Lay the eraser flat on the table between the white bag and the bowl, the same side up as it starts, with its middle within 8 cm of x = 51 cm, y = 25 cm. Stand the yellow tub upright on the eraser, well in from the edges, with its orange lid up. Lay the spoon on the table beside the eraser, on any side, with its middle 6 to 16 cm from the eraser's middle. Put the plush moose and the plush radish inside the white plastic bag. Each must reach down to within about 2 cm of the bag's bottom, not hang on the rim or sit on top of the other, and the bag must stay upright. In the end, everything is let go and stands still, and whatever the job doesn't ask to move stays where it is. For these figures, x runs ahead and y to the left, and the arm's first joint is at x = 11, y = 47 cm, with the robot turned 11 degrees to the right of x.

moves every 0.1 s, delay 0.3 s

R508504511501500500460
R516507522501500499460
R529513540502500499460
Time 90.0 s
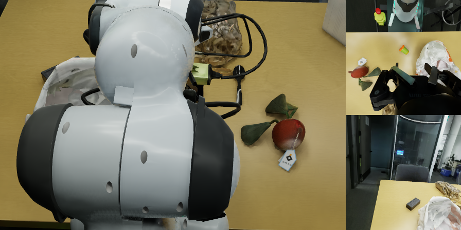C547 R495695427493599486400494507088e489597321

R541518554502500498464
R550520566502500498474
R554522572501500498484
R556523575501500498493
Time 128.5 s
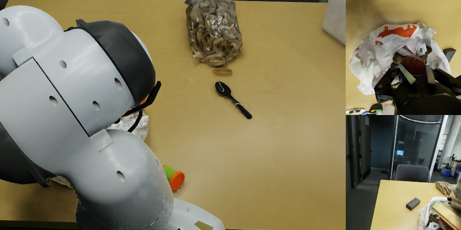C547 R436718450518595525451487586061e469596343

R490525501500499504490
R489518501500499504490
R488514500500499504490
R489510498499499504490
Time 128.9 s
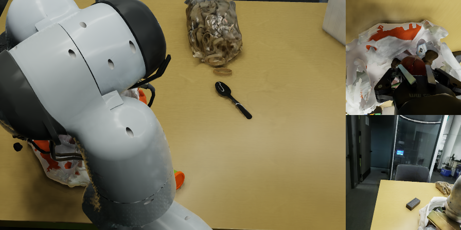C547 R436729451519595525451487586061e472595357

R490507496498499503490
R491505495
R493504495
R494504494
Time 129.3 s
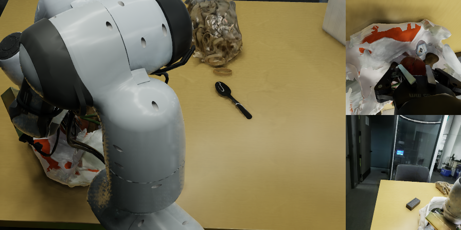C547 R435732453517595525452486586061e480595366

R495504494e498500499
R496503494e497500498
R498503495
R500502497
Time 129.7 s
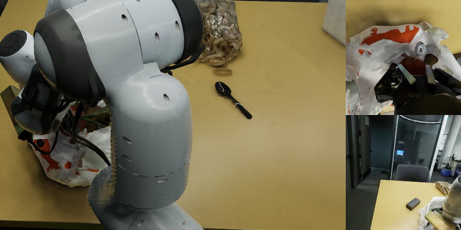C547 R434733453516596524452486587061e483596369

R502502498
R502502498
R502502499
hold
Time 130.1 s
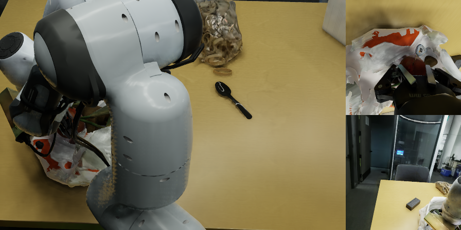C547 R433733452516596524451486586061e483596369

hold
hold
hold
hold
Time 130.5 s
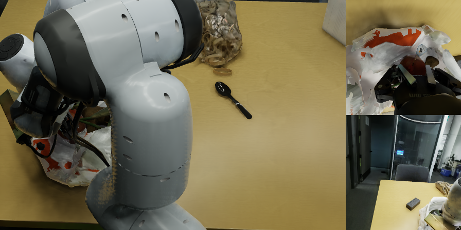C547 R433734451516596524451487586061e483596369

R499499501501499501522
R499499501501500501522
R500499500501500500522
R501499500501500500515
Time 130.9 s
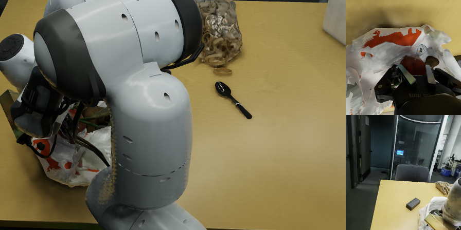C547 R433734452516596524451487586061e483596369

R501500500500500500506
hold
R500494498
R499487496
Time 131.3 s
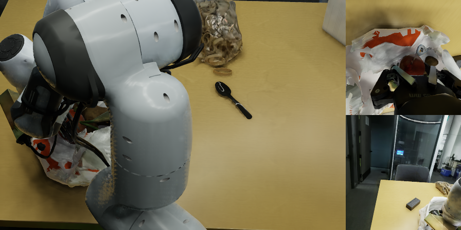C547 R433733452516596525451486586083e482596369

R498474495
R499463494503498496500
R497444492505497495500
R497430488504497495500
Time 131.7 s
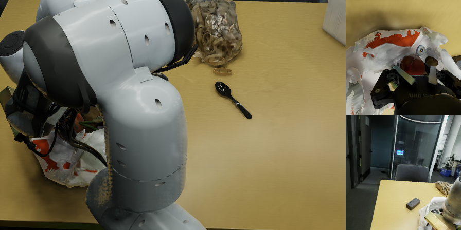C547 R432732450513597521453487587083e479595364

R491423495501497496500
R484420504498497498500
R468432519494496500500
R456447531490496502500
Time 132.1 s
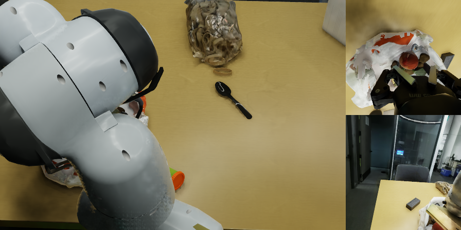C547 R430718449514596525452484586083e469595346

R450464546487495503500
R449476559485495504500
R455488573483496507500
R461495584482498510500
